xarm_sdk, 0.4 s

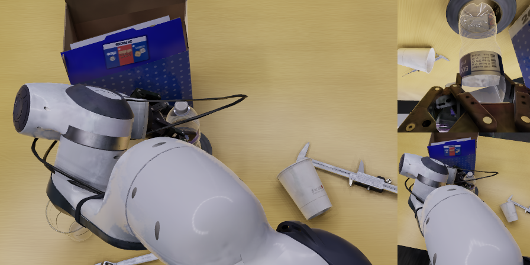R 594 201 169, 37 -63 -68, 86 52 -1, 62. Camera 90 139 1001, 50 3 -86, 6 -100 0
arm.set_servo_cartesian([594.0, 200.6, 169.2, -179.2, 47.0, 121.6])
arm.set_gripper_position(595)

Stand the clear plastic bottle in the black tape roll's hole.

arm.set_servo_cartesian([599.2, 204.3, 136.6, -179.8, 46.3, 121.6])
arm.set_gripper_position(208)
